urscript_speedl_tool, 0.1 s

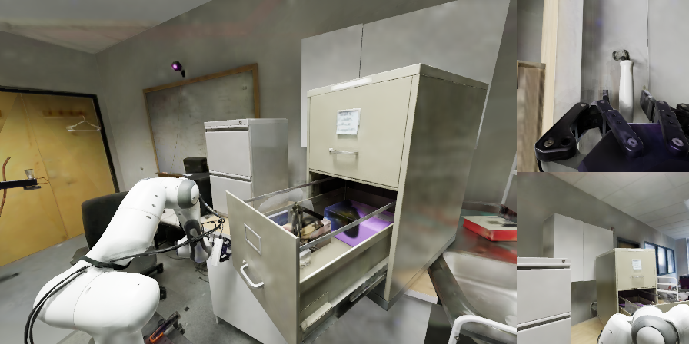R -177 723 999, 76 41 50, -22 89 -40, 46. Camera 638, -1 24 97, 100 5 0

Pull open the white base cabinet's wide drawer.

speedl(in_tool([0.000, 0.000, 0.000, 0.00, 0.00, 0.00]), a=5)
rq_move(124)
